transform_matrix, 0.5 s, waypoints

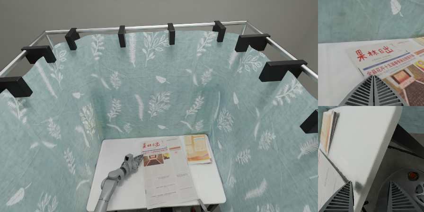R 242 -242 -13, 74 11 -67, -60 -35 -72, 77. L 634 174 17, 70 -52 -49, -49 -85 20, 0. Camera -44 45 1291, 70 -3 -71, -6 -100 -2
right matrix: 0.313 -0.597 0.739 0.242 -0.929 -0.354 0.108 -0.242 0.197 -0.720 -0.665 -0.013; gripper: 0.077
left matrix: 0.522 -0.492 0.697 0.634 -0.099 -0.847 -0.523 0.174 0.847 0.204 -0.491 0.017; gripper: 0.000

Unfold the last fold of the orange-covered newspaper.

right matrix: 0.312 -0.598 0.738 0.247 -0.931 -0.349 0.111 -0.241 0.191 -0.721 -0.666 -0.012
left matrix: 0.533 -0.495 0.686 0.630 -0.107 -0.844 -0.526 0.171 0.839 0.208 -0.503 0.010
